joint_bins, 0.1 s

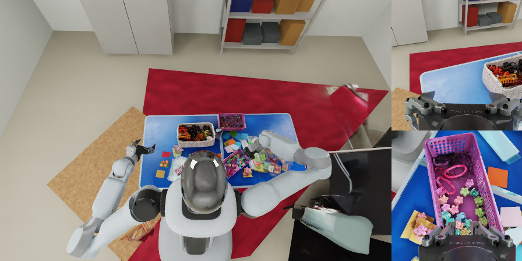R joints 28 27 -98 87 15 15 -48, 366 -312 70, -11 33 -94, 91 42 4, 26. L joints 102 -39 -54 -126 -51 32 2, 417 316 242, 77 -24 -59, -30 -95 -1, 101. Camera -117 35 1432, 46 -2 -89, 0 -100 2

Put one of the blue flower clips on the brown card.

127 129 128 128 128 128 130 67 128 128 128 128 128 128 128 255
